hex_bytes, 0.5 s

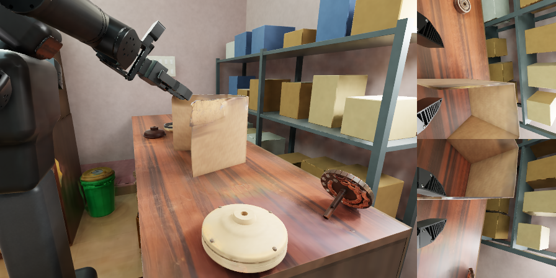R -72 58 712, 71 56 42, 52 -1 -85, 34. L -190 58 1079, 79 60 11, 14 0 -99, 74. Camera 352, 0 27 96, 100 1 0

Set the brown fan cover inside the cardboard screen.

729A746D372692087F9FD7065487518FF7CB73233E
